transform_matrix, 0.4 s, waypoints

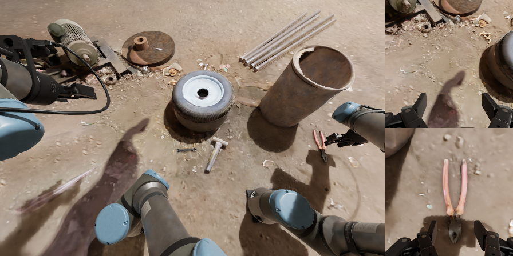R 248 -710 76, 0 0 -100, -23 -97 0, 62. L 371 365 416, 48 0 -88, 2 -100 1, 88. Camera 63 28 772, 44 -2 -90, -7 -100 -1
right matrix: 0.974 -0.228 -0.004 0.248 -0.228 -0.974 0.004 -0.710 -0.005 -0.003 -1.000 0.076; gripper: 0.062
left matrix: 0.875 0.022 0.483 0.371 0.024 -1.000 0.003 0.365 0.483 0.009 -0.876 0.416; gripper: 0.088

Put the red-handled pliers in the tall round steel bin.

right matrix: 0.974 -0.228 -0.006 0.242 -0.228 -0.974 0.004 -0.710 -0.006 -0.003 -1.000 0.012
